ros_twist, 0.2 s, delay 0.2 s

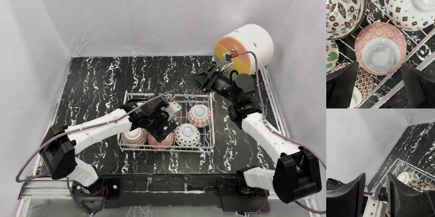R 326 -78 333, 62 77 11, 56 -35 -75, 36. L 207 38 125, 30 -39 -87, -80 -61 0, 71. Camera -194 8 960, 52 2 -85, 0 -100 -2

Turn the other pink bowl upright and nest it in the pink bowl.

right_twist: {linear: {x: 0.000, y: 0.000, z: 0.000}, angular: {x: 0.00, y: 0.00, z: 0.00}}
right_gripper: {position: 0.036}
left_twist: {linear: {x: 0.002, y: 0.000, z: -0.028}, angular: {x: 0.00, y: 0.00, z: 0.00}}
left_gripper: {position: 0.071}
